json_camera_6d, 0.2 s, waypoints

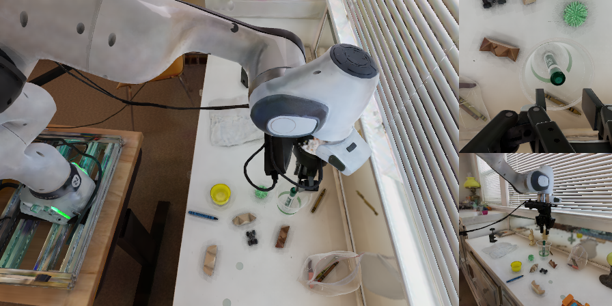R 165 63 658, 0 55 84, 6 -84 55, 40. Camera 764, 0 -55 -83
{"arm": {"position": [0.165, 0.063, 0.658], "rotation": [-0.998, -0.052, 0.031, 0.061, -0.835, 0.546], "gripper": 0.040}}

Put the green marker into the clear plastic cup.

{"done": true}
